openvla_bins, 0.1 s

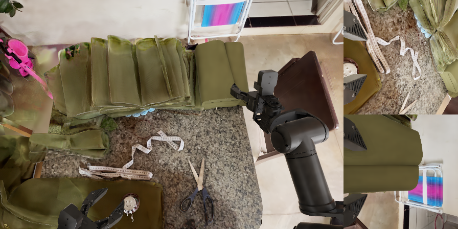R 295 -118 846, -6 -49 87, 100 -9 2, 80. L -191 273 683, 36 -26 89, 85 49 -20, 64. Camera 868, 0 -37 -93

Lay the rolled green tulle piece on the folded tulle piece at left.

129 118 136 127 130 133 188 128 128 128 128 128 128 151
